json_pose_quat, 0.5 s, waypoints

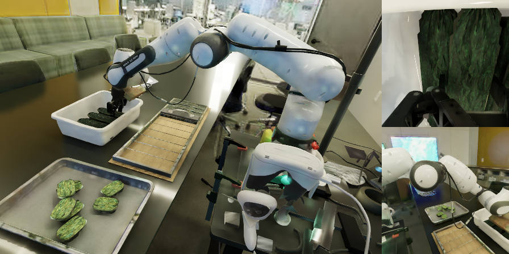R 806 -75 40, 20 1 -98, -6 100 0, 59. Camera 123 716 586, 28 -82 -50, -92 -38 12
{"arm": {"position": [0.806, -0.075, 0.040], "rotation": [0.101, -0.030, 0.994, 0.004], "gripper": 0.059}}

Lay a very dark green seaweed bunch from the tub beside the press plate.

{"arm": {"position": [0.803, -0.075, 0.040], "rotation": [0.097, -0.031, 0.995, 0.003], "gripper": 0.018}}
